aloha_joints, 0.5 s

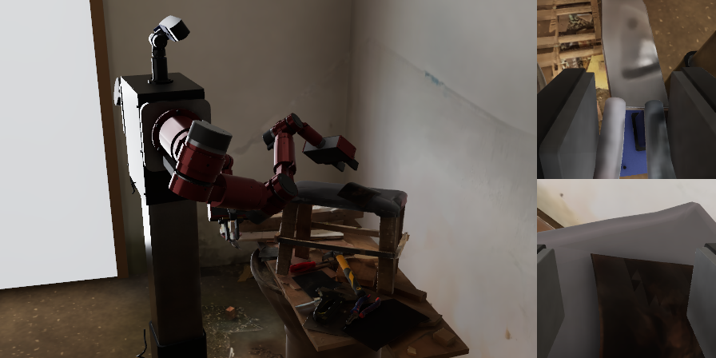R joints 157 -113 32 60 6 -81 -150, 584 -82 386, 76 11 -64, 39 -87 31, 45. L joints -80 -99 140 -112 -19 88 45, 228 70 128, -14 -63 -77, -99 12 8, 24. Camera -342 -1652 997, 36 87 -34, 93 -38 0
[-1.391, -1.731, 2.444, -1.953, -0.326, 1.540, 0.786, 0.30, 2.733, -1.964, 0.567, 1.039, 0.098, -1.417, -2.609, 0.57]

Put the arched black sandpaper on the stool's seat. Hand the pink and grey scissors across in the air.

[-1.355, -1.826, 2.578, -1.917, -0.211, 1.521, 0.722, 0.17, 2.733, -1.964, 0.567, 1.039, 0.098, -1.417, -2.609, 0.58]
